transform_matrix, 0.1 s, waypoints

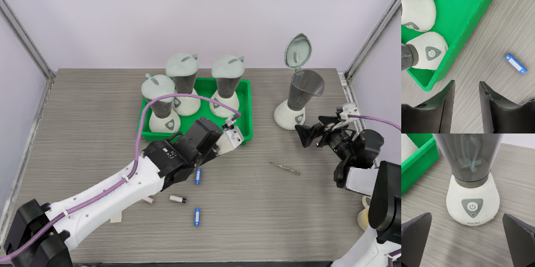R 474 -349 95, 91 41 -10, 40 -91 -6, 88. L 354 19 159, 64 -25 -73, -74 -47 -48, 28. Camera -3 7 850, 50 -1 -86, -1 -100 1
right matrix: 0.116 0.404 0.907 0.474 -0.012 -0.913 0.408 -0.349 0.993 -0.058 -0.101 0.095; gripper: 0.088
left matrix: 0.226 -0.737 0.637 0.354 -0.846 -0.473 -0.247 0.019 0.483 -0.483 -0.730 0.159; gripper: 0.028

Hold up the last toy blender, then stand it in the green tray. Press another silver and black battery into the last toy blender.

right matrix: 0.074 0.399 0.914 0.483 0.006 -0.916 0.400 -0.354 0.997 -0.024 -0.070 0.106; gripper: 0.089
left matrix: 0.144 -0.882 0.448 0.317 -0.952 -0.248 -0.181 0.016 0.271 -0.400 -0.875 0.128
